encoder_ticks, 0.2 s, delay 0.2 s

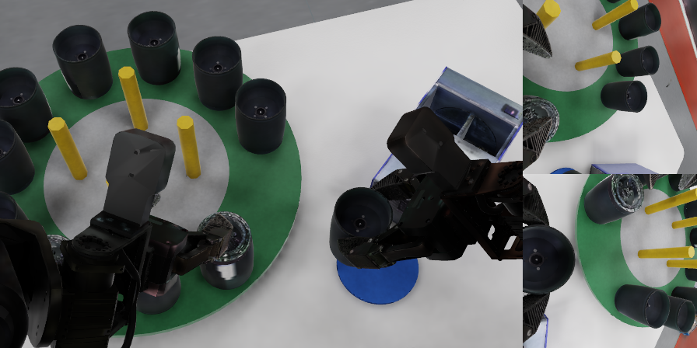R joints -25 -56 31 -122 -55 59 7, 452 -159 110, 43 48 -77, 74 -67 0, 69. L joints -29 28 -30 -121 77 73 47, 481 37 150, 62 -34 -70, -50 -87 -2, 70. Camera 122 13 838, 49 -9 -87, -17 -98 0
1763,1406,2403,656,1427,2723,2123,69,1721,2364,1709,673,2926,2878,2582,70

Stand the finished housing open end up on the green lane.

1652,1442,2502,732,1537,2700,2271,46,1662,2473,1633,642,2906,2865,2402,86
